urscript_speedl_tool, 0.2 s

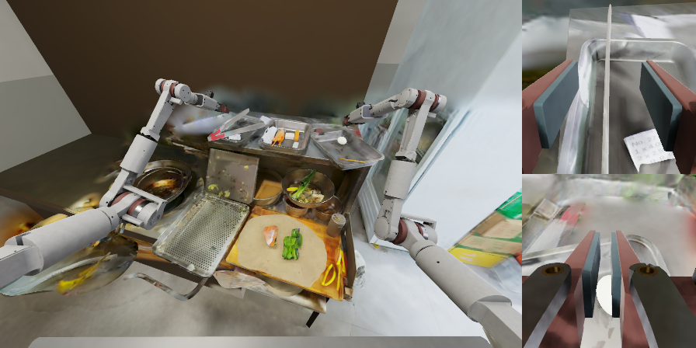R 371 307 742, -1 56 83, 100 0 1, 7. L -178 278 827, 35 48 81, 92 1 -40, 42. Base. Head 0 38. Camera 787, 0 62 78, 100 0 0

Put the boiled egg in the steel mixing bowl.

speedl(in_tool([-0.049, 0.026, -0.001, 0.44, 0.01, -0.32]), a=5) # right
rq_move(118) # right
speedl(in_tool([0.000, 0.000, 0.000, 0.00, 0.00, 0.00]), a=5) # left
rq_move(114) # left
set_base([0.000, 0.000, 0.00])
set_head([0.00, 0.00])
